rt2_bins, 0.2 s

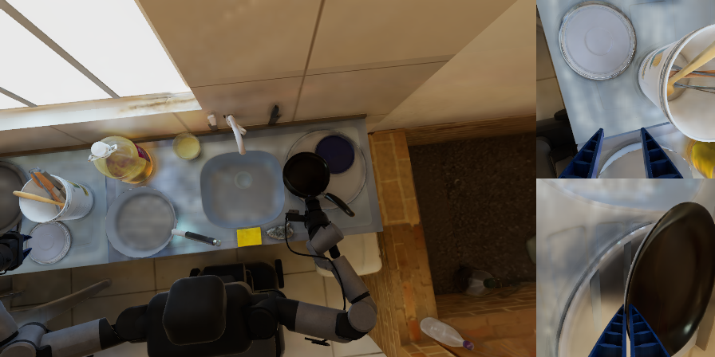R 362 -428 198, 60 0 -80, 80 5 60, 3. L 289 604 391, 20 19 -96, 97 -14 17, 35. Camera 280 -240 1453, 14 -2 -99, -10 -99 0

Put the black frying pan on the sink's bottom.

0 135 159 128 121 135 172 255 128 128 128 128 128 128 166
